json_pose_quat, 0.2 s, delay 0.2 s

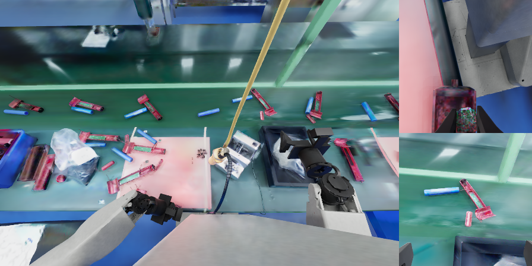R 399 -292 292, 95 -4 -30, 0 -99 11, 89. L 137 175 33, -16 -48 -86, -97 25 4, 16. Base. Head 0 62. Camera 160 59 748, 46 1 -89, 1 -100 0
{"right": {"position": [0.399, -0.292, 0.292], "rotation": [0.047, 0.804, 0.032, 0.591], "gripper": 0.089}, "left": {"position": [0.137, 0.175, 0.033], "rotation": [0.218, 0.593, -0.761, 0.146], "gripper": 0.016}, "base": [0.000, 0.000, 0.000], "head": [0.000, 1.084]}

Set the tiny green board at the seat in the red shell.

{"left": {"position": [0.150, 0.174, 0.040], "rotation": [0.205, 0.590, -0.765, 0.160], "gripper": 0.014}, "head": [0.000, 1.085]}
